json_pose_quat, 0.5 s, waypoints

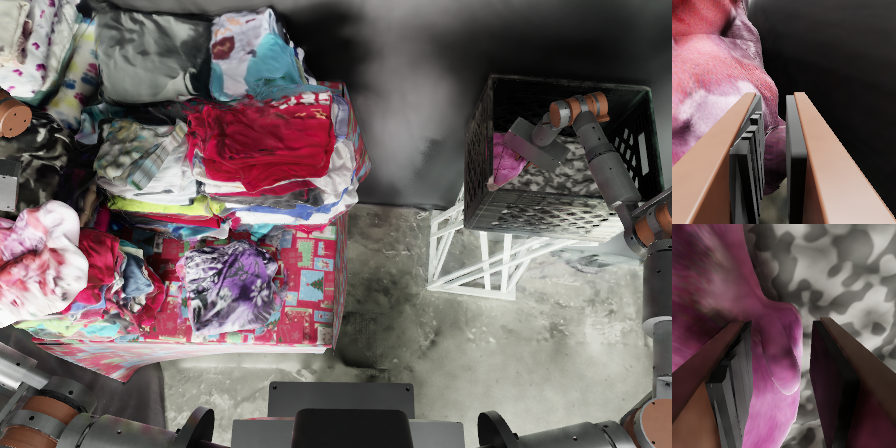R 686 -478 119, 15 -11 -98, -62 -78 -1, 23. L 368 695 438, -46 43 -78, -8 86 51, 9. Camera 54 13 1268, 36 1 -93, 1 -100 0
{"right": {"position": [0.686, -0.478, 0.119], "rotation": [0.028, 0.940, -0.328, 0.092], "gripper": 0.023}, "left": {"position": [0.368, 0.695, 0.438], "rotation": [0.217, 0.098, -0.938, -0.250], "gripper": 0.009}}

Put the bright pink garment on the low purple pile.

{"right": {"position": [0.686, -0.478, 0.117], "rotation": [0.029, 0.940, -0.327, 0.092], "gripper": 0.019}, "left": {"position": [0.369, 0.696, 0.431], "rotation": [0.217, 0.098, -0.938, -0.251], "gripper": 0.000}}
